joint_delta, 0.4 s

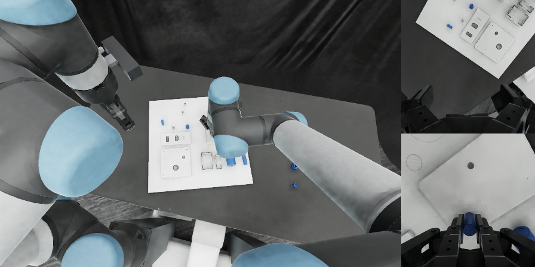R joints -164 -72 120 -137 -90 36, 433 21 50, -1 0 -100, -34 -94 0, 15. L joints -203 -116 115 -89 -89 17, 333 261 323, 0 2 -100, -64 -77 -2, 85. Camera 143 26 758, 37 7 -93, 18 -98 0

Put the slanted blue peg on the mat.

R500486492521500500485
